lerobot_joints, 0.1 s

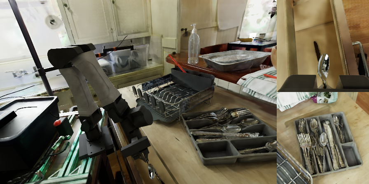R joints -42 85 20 2 16 57, 178 -172 -45, 15 -50 -85, -96 15 -26, 7. Camera 51 -532 444, 30 85 -43, 92 -38 -11
{"j1.pos": -41.8, "j2.pos": 84.6, "j3.pos": 20.1, "j4.pos": 1.8, "j5.pos": 15.5, "j6.pos": 56.9, "grip.pos": 9}

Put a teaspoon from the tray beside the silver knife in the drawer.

{"j1.pos": -42.3, "j2.pos": 85.3, "j3.pos": 20.1, "j4.pos": 4.4, "j5.pos": 14.6, "j6.pos": 56.8, "grip.pos": 0}
